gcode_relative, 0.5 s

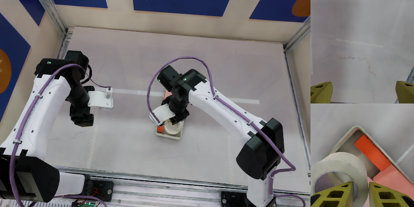R 280 10 89, -15 16 -98, 79 61 -2, 15. L 258 302 157, -5 -2 -100, -98 -19 6, 71. Camera 40 59 802, 38 2 -92, 8 -100 1

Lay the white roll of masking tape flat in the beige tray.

T1 G91 G1 X0.4 Y0.3 Z-7.1 A-0.2 B-0.2 C-0.1 S0.0
T2 G91 G1 X0.0 Y0.0 Z0.0 A0.0 B0.0 C0.0 S71.6
